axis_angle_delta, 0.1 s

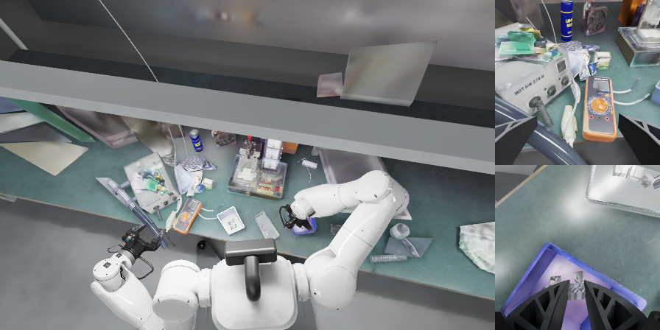R 283 -226 99, 0 2 -100, 78 63 1, 14. L 258 421 212, 76 -29 -58, -35 -94 1, 90. Camera -42 0 1273, 49 -1 -87, -6 -100 -2

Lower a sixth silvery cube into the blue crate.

right position: -0.8 -1.7 -4.6; rotation: -0.81 0.20 -0.55 1.6; gripper: 0.0
